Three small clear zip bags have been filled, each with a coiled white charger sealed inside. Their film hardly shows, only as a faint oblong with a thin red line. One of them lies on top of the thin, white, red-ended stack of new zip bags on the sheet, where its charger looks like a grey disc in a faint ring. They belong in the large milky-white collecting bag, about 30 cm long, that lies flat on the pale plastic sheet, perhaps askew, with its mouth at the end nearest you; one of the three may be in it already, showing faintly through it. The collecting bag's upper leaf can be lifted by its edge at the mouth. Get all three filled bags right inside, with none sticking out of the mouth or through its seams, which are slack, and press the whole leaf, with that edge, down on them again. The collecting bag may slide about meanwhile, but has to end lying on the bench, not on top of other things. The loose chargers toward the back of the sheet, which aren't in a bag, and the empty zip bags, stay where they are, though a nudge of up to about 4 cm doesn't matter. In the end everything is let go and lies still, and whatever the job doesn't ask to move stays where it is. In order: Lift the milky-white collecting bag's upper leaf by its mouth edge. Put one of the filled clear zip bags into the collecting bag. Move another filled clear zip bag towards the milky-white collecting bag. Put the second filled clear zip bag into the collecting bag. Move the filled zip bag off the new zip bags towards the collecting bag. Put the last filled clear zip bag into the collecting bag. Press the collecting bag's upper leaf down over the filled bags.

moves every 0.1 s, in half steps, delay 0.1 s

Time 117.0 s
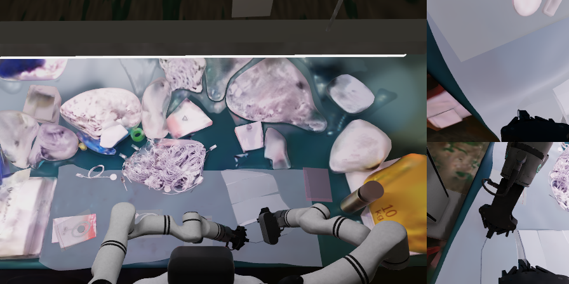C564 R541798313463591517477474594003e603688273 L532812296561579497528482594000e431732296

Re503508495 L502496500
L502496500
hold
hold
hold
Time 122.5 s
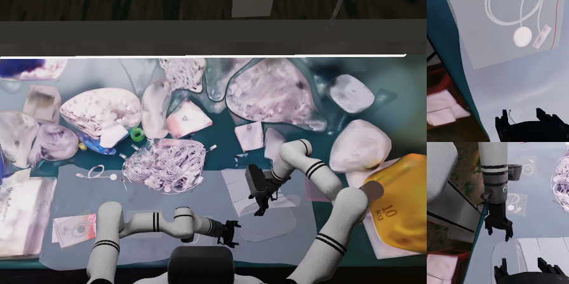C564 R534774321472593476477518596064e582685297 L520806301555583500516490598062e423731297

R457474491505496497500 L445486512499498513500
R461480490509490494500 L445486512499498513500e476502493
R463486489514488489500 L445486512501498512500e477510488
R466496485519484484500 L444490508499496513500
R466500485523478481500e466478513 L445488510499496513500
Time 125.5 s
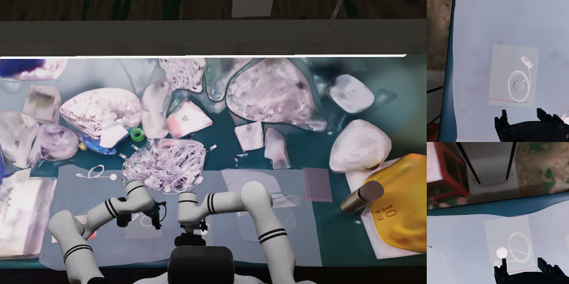C564 R479803306499600499400500510064e528701306 L444805318503600500484500599063e397724290

R494510501500494498500 L488502502500496502500
R492508500500494500500 L488502502
R492508500500492500500 L488502502500496502500
R492508500502492500500 L489502504
R494506501 L492500502
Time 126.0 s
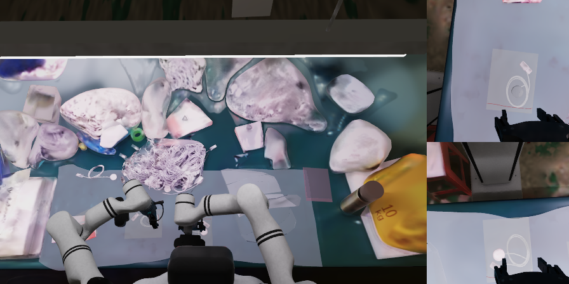C564 R477805306500600499400500503064e526703305 L441806319501600501482500598063e396724290

hold
hold
hold
hold
hold
hold
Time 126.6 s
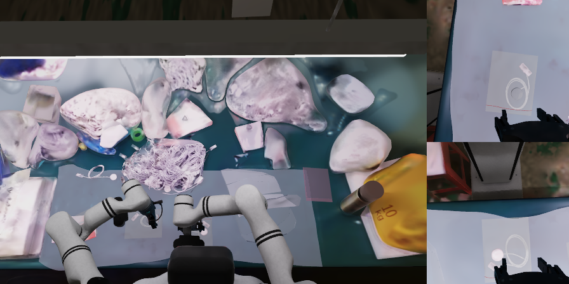C564 R477806306500600500400500502064e525703305 L440806319501600500481500598063e396724289

hold
R501502496 L496504501
R501506494 L492506500
R500506490 L489508498
R500504492 L491506498
R500506492 L491504498498500502500
R500506492 L489506498
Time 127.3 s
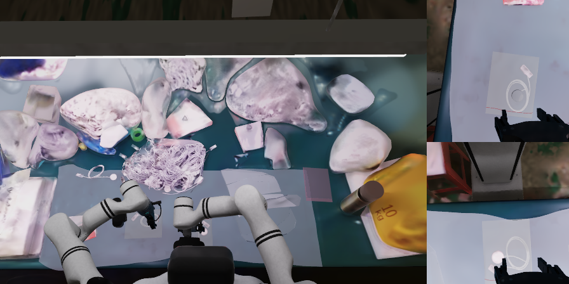C564 R477807304500600500400500502064e525704305 L439807318501600500481500598063e395724288

R500508490 L487508499
R501506494 L491506498
R500506492 L489506498
R500506490 L489506498
R499506488 L487508497
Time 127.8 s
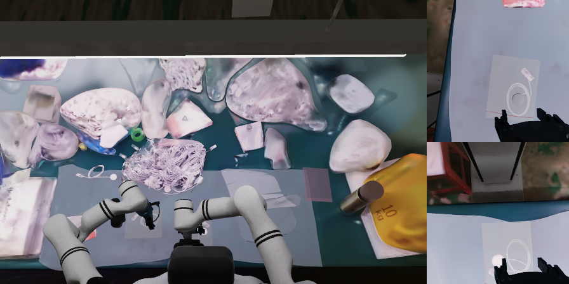C564 R477808303500600500400500502064e525704304 L437808318501600500481500598063e394724287

R501504494 L491506498
R501506494 L491504498
R500506492 L491506498
R499508488 L489508498
R500504492 L491504498
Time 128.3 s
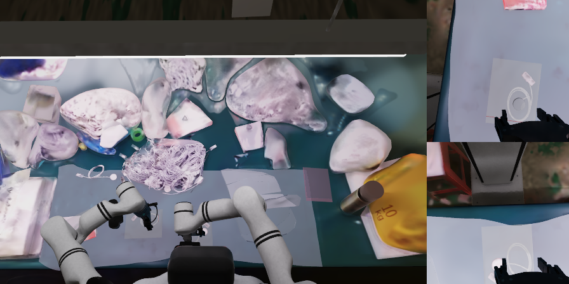C564 R477809301500600500400500502064e524705304 L435809317501600500481500598063e393725286

R500504492 L491504498
R500506492 L489506498500498502500
R500508490 L489508498
R500506492 L491506498
R499508496 L496508499
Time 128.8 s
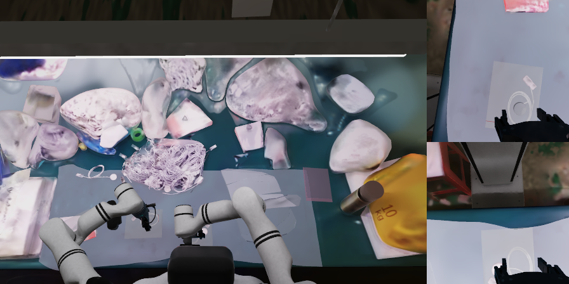C564 R477811299500600500400500502064e524706304 L433811317500600500480500598063e392725285

R500510498 L498510500
R500512498e506518499 L500514498
R500508498e508516498 L502510498
R502510498 L500510498
R502510498 L500512500
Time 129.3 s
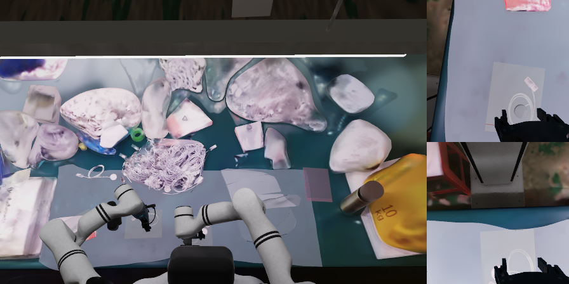C564 R477813299500600500400500502064e524709303 L432813317500600500480500598063e392726284

R502512498 L500514498
R500508498 L502510498
R500508498 L502508498
R500508498 L502510498
R500510500 L500512498
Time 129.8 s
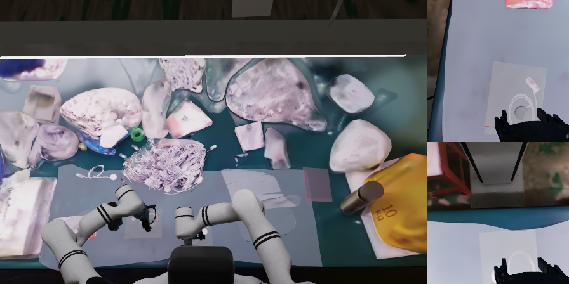C564 R477815299500600500400500502064e524710303 L432815317500600500480500598063e392727284

R500510500 L500510498
R500510498 L500510500
R500508498 L502512498
R500510498 L502512498
R500500500 L500500500
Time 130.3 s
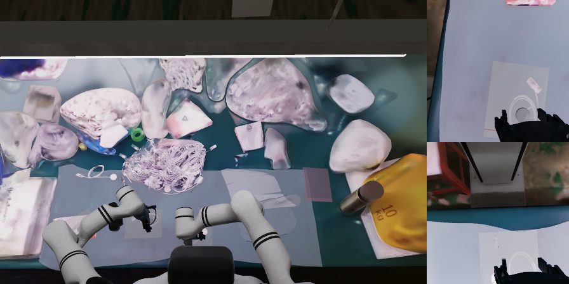C564 R477817299500600500400500502064e524711303 L432817317500600500480500598063e393728284

R500500500 L500500500
R500498500
hold
R500496500
R500496500
L500504500
L500508500
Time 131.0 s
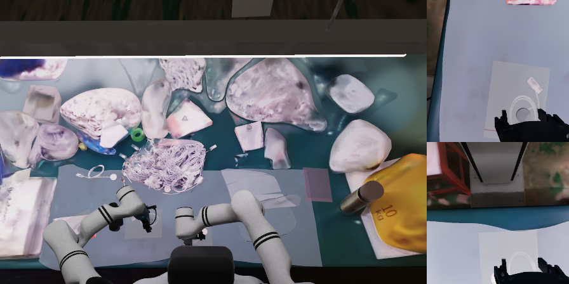C564 R477817299500600500400500501064e524711303 L432817317500600500480500598063e393728284

L500510500
L500500500
L500500500
L500498500
L500496500
L500494500
L500496500
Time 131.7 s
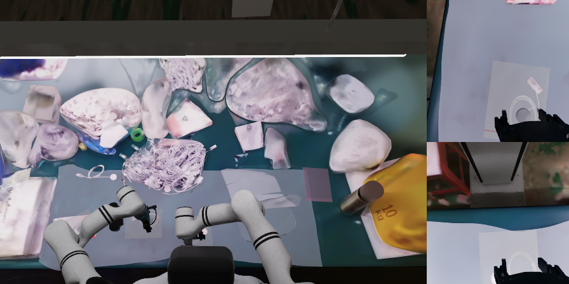C564 R477816299500600500400500502064e524711303 L432818317500600500480500598063e393728284

hold
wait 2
R500500500500500500495 L498498500500500500495
R500500500500500500495 L498498500500500500495
R500500500500500500495 L498498500500500500495
R500500500500500500495 L500500500500500500495
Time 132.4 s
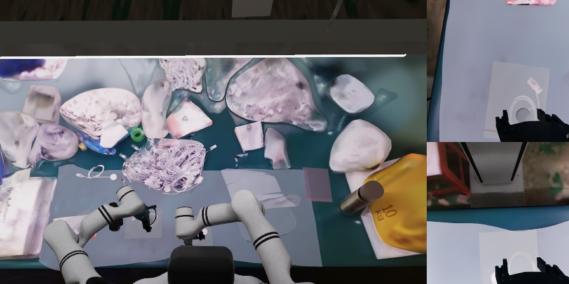C564 R477816299500600500400500502060e524711303 L432817317500600500480500598059e393728284

R500500500500500500495 L500500500500500500495
R500500500500500500495 L500500500500500500495
R500500500500500500495 L500500500500500500495
R500500500500500500495 L500500500500500500495
R500500500500500500495 L500500500500500500495
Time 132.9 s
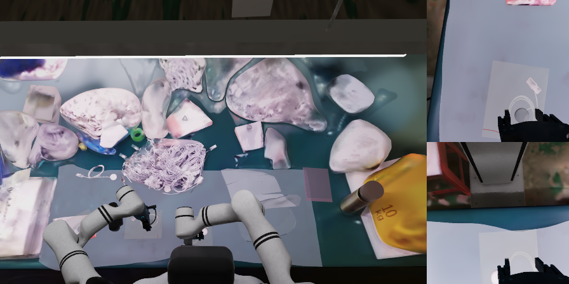C564 R477816299500600500400500502052e524711303 L432817317500600500480500598052e393728284

R500502500500500500495 L500500500500500500495
R500502500500500500495 L500500500500500500495
R500500500500500500495 L500500500500500500508
R500500500500500500495
R500500500500500500508
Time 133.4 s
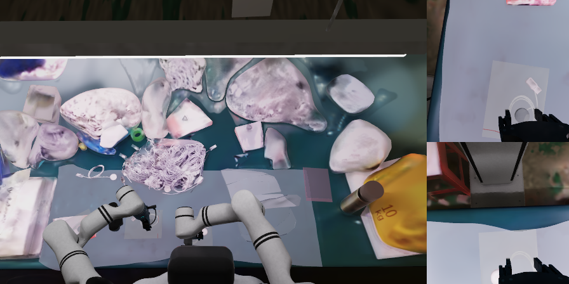C564 R477816299500600500400500502048e524711303 L432817317500600500480500598051e393728284

hold
R504480499 L502480500500502500500
R508460498 L504458499500506500500
R522456499502496500500 L508454500500512500500
R535464499 L510460498500518500500
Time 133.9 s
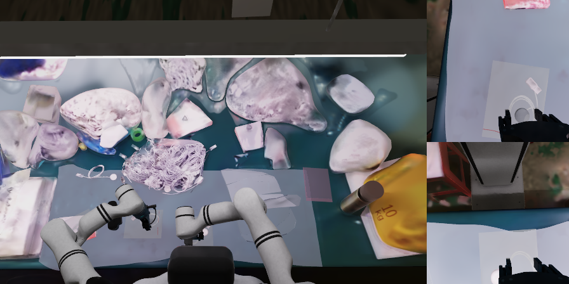C564 R478812298500600500400500501048e526708304 L433812317500600500484500599051e392726285

R548480496502494500500 L517474494500528500500
R556490496500492500500 L519486494502532500500
R560496493500492500500e561508509 L523492493500534500500
R558496494500494500500e563512507 L523492493500536500500
R560498491500494500500 L525492493500536500500
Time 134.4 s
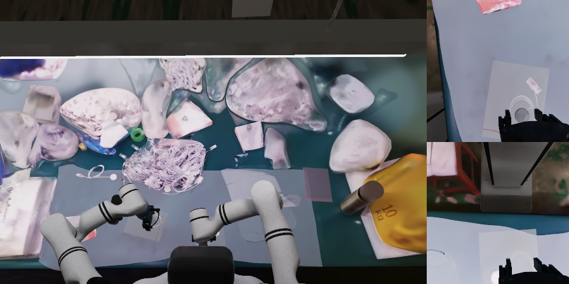C564 R491808296500600500400500494048e537705307 L437807315500600500511500599051e393723288

R558496494502494500500 L527494490500534500500e516506509
R558496494502494502500 L527494490500534500500e516508509
R558496492500492502500e566512494 L529494490500536498500
R560496493500494500500e568516492 L527494492500536500500
R560498493500494500500 L527494492500534500500
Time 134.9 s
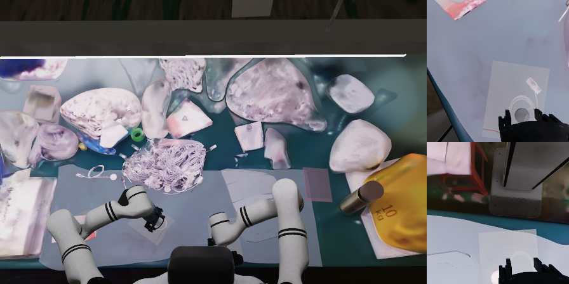C564 R505807293500600500401500487048e552706307 L443805313500600500542500591051e396722291

R559498498 L529492490500536500500
R560500502500496500500 L527492490500536500500
R559500508502496500500e569508477 L527494490500536500500
R562500511502496500500e571512471 L527496490500536500500
R562502511 L529498490500536498500
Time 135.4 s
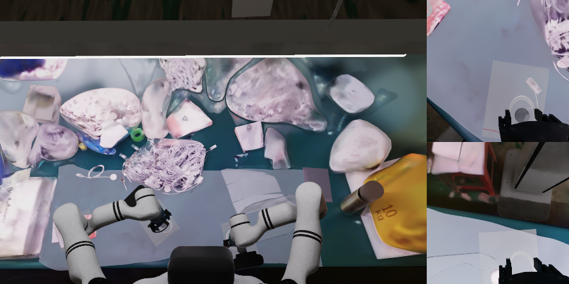C564 R520807292500600500402500481048e568706304 L450803311500600500569500572051e401721294

R562500511500500500500 L529502490500534498500e520508506
R560500512500498500500 L527506490500534500500e522512506
R562502511500498500500e562496462 L527508490500536500500
R553504517502498500500e553504462 L525510491498536500500
R548508523 L525510493500534500500
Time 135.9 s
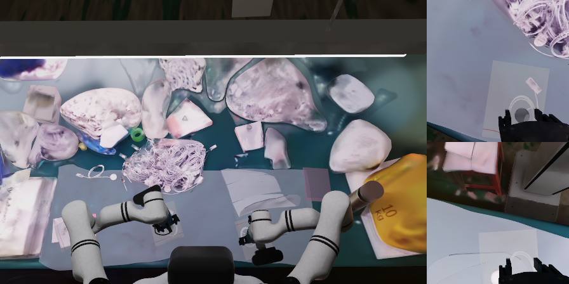C564 R534807295499600500403499477048e582704296 L456804309500600500589500546051e405722296

R532512536504500501500 L527510492500534500500
R520514545506502501500 L527510492500536500500
R510516549508502500500 L527510492500534500500
R505518552509500502500e504522491 L527510490500534500500
R498518547509500504500e506526489 L527514492500528498500
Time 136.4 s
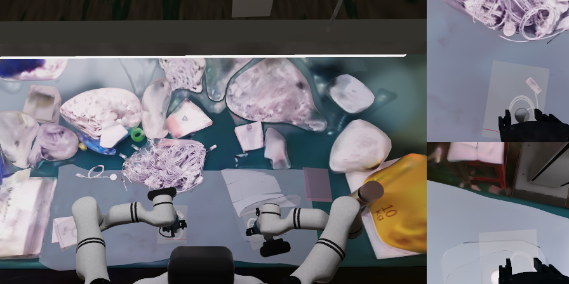C564 R540810305499600505403500477048e587705293 L462807307500600500599500515051e411722299

R497516542511502504500 L527516492500522498500e522516499
R491512537513500503500 L525520491500512500500e524520497
R491508535513500503500 L522520489500506500500
R494506520507500503500 L515514493
R497506513504500501500 L514512497
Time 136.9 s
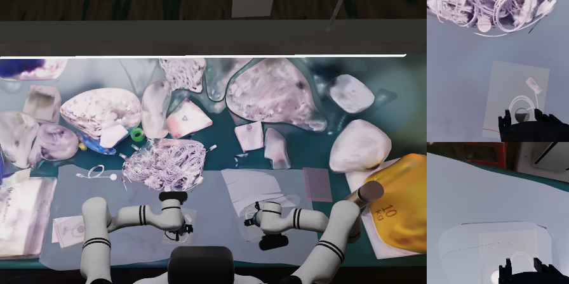C564 R539813315496599515403500478048e588709291 L468811305500600500600500501051e416725299

R497506513 L514514497
R496506511504500501500 L513514495
R498504511e503512493 L511512496
R499504504 L509510496
R499504504 L509510496
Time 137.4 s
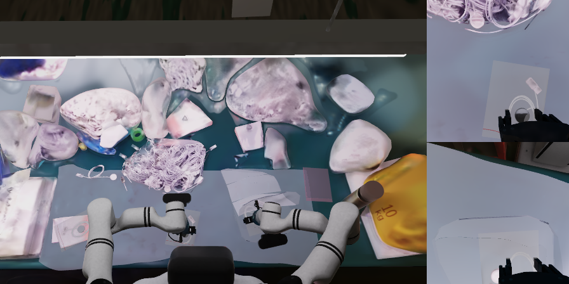C564 R538815318495598518403499477048e588711290 L470814304500600500600500501051e418726298

R499504504 L509510496
R499504504 L510508498
R498504502 L506506499
R498502502 L504502499
hold
